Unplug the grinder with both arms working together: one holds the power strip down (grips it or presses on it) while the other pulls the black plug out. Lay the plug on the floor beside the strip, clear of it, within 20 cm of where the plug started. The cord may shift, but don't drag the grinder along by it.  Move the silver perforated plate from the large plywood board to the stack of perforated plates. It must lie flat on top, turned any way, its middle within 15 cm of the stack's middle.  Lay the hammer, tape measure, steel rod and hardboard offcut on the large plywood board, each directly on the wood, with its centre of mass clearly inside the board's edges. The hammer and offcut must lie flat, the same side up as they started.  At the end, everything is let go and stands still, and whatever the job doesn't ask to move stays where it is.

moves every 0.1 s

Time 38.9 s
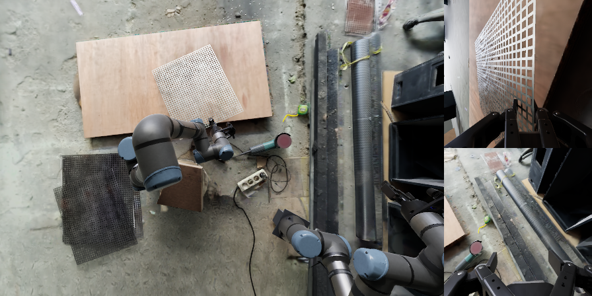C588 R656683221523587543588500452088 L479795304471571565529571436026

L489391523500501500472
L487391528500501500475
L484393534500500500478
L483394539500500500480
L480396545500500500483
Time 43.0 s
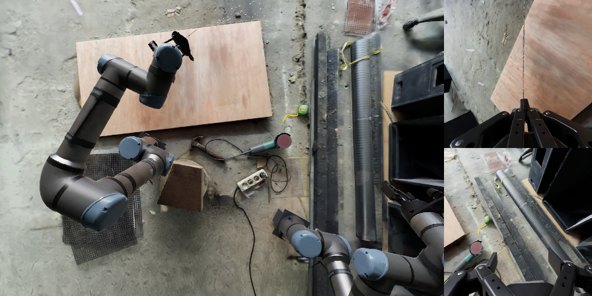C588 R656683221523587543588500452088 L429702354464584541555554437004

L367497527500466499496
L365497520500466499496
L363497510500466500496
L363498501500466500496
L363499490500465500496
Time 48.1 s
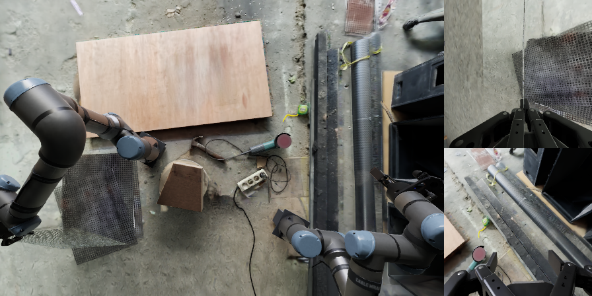C588 R653696233524590537578504438088 L287718165504583444494556583004

R479579571495528511500 L490559572486500499496
R478581572495529511500 L493564583483500499496
R478582573495529511500 L494572588480500498496
R478583573494529511500 L496578589478500498496
R478583573494529511500 L497584587479501498496
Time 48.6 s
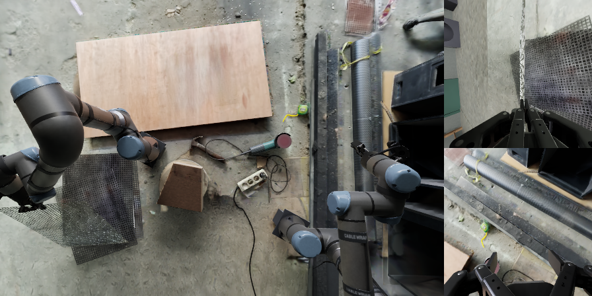C588 R646720255522594524556508417088 L284738188505572430494570571004

R477582574495529512500 L498588584481501498496
R477582574495529512500 L498594579486501499496
R478582574495530512500 L498598575491501499496
R478583574495530512500 L499602569496500500496
R478583574495530512500 L499605564500500500495
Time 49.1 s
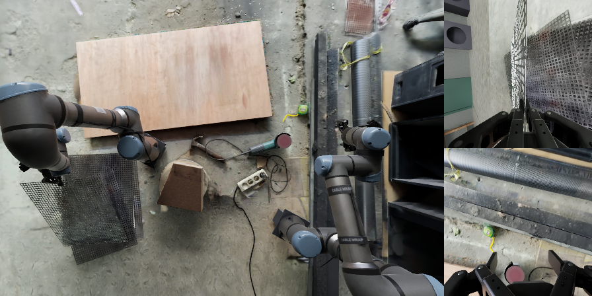C588 R640744277516598513527508404088 L282765211506561421495579561007

R478583574494529512500 L500605556503500500493
R477583574494529512500 L501605549504500500492
R478584573495528511500 L501601541505500500490
R478585572495527510500 L501598535505500500488
R479587569496524509500 L501586528505500500485
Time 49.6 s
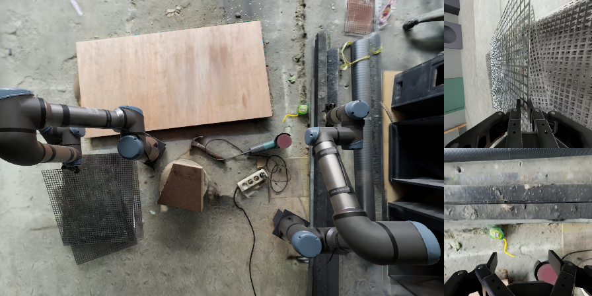C588 R633769299507600504497504400088 L281795225505564423495577563017

R480589567496521508500 L502576522504500500484
R481590562497516506500 L502565517504501499482
R481591558498512505500 L502558514503501499481
R484581548498508503500 L502543510503501499480
R486572539499505502500 L502529507502500500480
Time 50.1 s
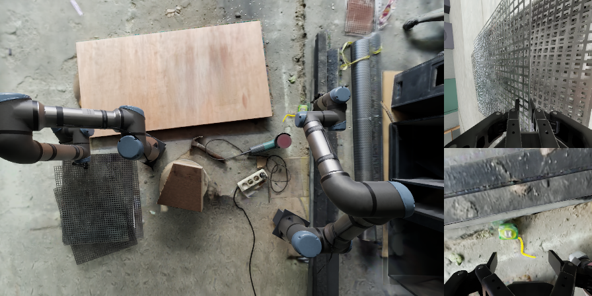C588 R628795317501600500480500402088 L281814229505566425495575566021

R491551526499503501500 L502517505
R494533516 L502509504
R496518509 L502505503
R498509505 L502504502
R499504503 L502503502
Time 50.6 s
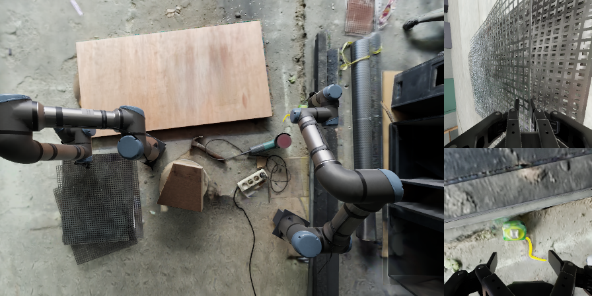C588 R626805322500600500478500402088 L281817230505567426494575566021

R499502501 L501502501
hold
hold
hold
hold
L500499501500500499520
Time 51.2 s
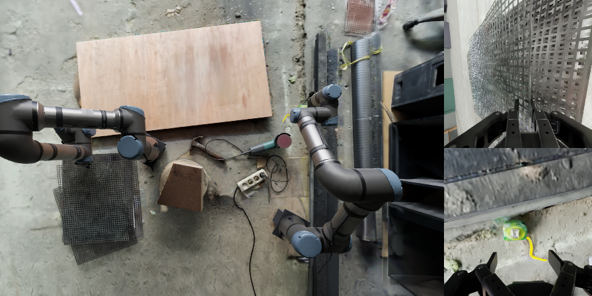C588 R626806323500600500478500402088 L281818231505567426495574567022

L500498502500500499520
L500497505500500500520
R500498500 L498497508500500500520
L497496513500500501518
L497495518
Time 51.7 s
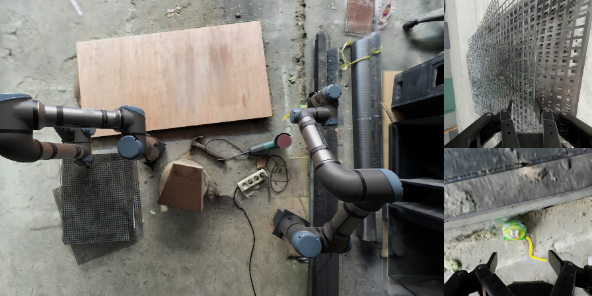C588 R626805322500600500478500402088 L282817233506567426496574567042

R507514504 L496491524
R513529507 L496488529
R517543509 L496476526
R519553509 L497464522
R516555507 L497450518
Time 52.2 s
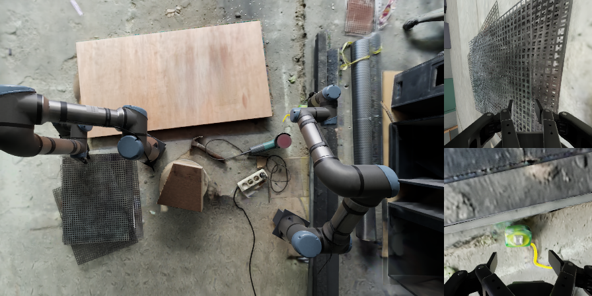C588 R629813324500600500478500402088 L281812240505567426495574567042

R512554505 L498440515
R507551503 L499441512
R504549502 L499444510
R502537501 L499459507
R502526500 L499473504
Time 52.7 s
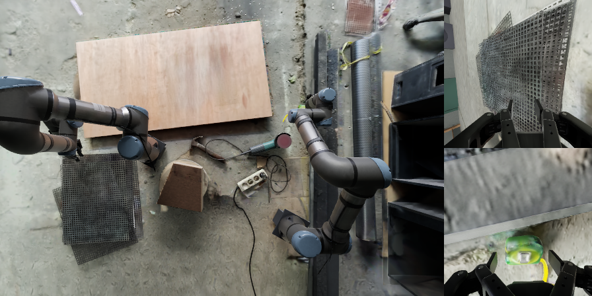C588 R631827325500600500478500402088 L281797244505567426495574567042

R501516500500500500460 L499485502
R501510499500500500460 L499492501
R501505499500500500460 L498495500
R500502500 L498497500
R500499500500501500460 L498498500
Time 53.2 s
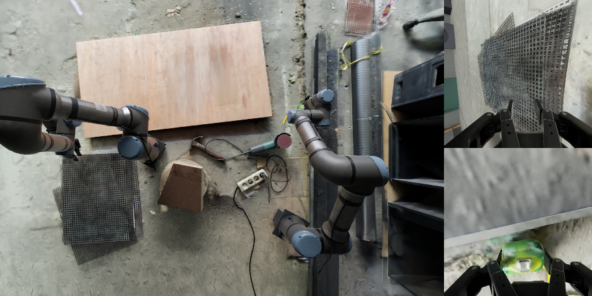C588 R631830325500600500478500402066 L281794244505567426495574567042

R499496499500501500460
R499496499500500500460
R499496499500500500460
R500496499
R500496499
R500496499
R500496499
R500496499
R500496499
R500496499
R500496499
R499496499
R500496499
R500496499
R500496499
R500479499 L510497515505506497540
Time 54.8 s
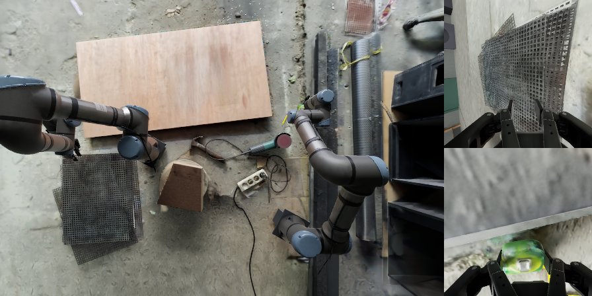C588 R631830325500600500478500402066 L280794244505567426495574567042

R500463499 L520495529510511495540
R494439500 L535490554518521492540
R487420503 L547485573525528490540
R466420507500499500490 L558482590531534488535
R445426512500497500490 L565480601535538486522
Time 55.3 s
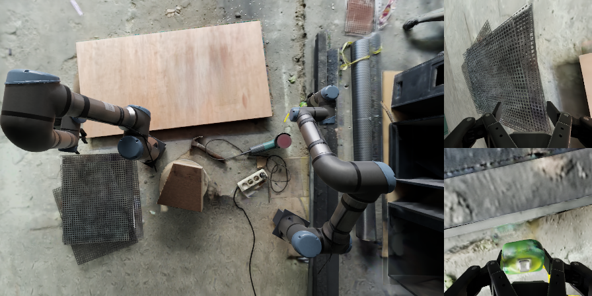C588 R628815326500600500478500402066 L291791261497580441517559579081

R425445516500496500490 L571479606537541485508
R411462520500495500490 L576479609537543484506
R402476522501495500490 L581480607534545484500
R398485523501495500490 L586481605532546485500
R395490523501495500490 L592484600527547486500
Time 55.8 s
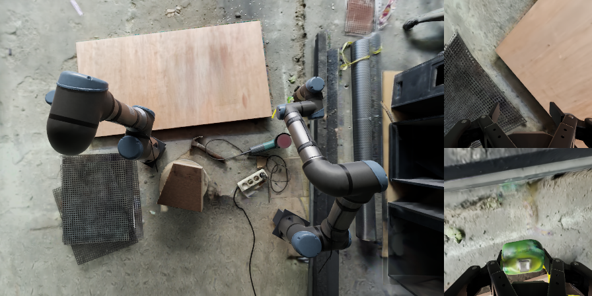C588 R603805332500600500483500401066 L314785293493597476560523577087

R395495523500495500490 L597485596523549487500
R395497522500494500490 L603488589518550489500
R395497522500494500490 L607490584514552490500
R405501519500495500490 L612493576510553492500
R415504516500496500490 L615496571506554494500
